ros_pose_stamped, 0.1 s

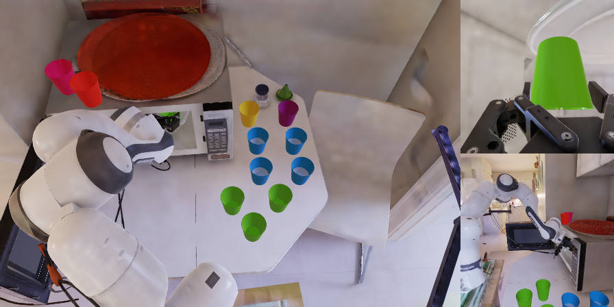R 724 37 147, 78 -47 -41, 51 86 -1, 73. Camera -96 -73 1093, 54 -7 -84, -13 -99 0
pose: {position: {x: 0.7241, y: 0.0374, z: 0.1468}, orientation: {x: 0.220, y: 0.810, z: -0.149, w: 0.523}}
gripper: {position: 0.0732}

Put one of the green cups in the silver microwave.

pose: {position: {x: 0.7229, y: 0.0379, z: 0.1476}, orientation: {x: 0.224, y: 0.809, z: -0.150, w: 0.522}}
gripper: {position: 0.0880}
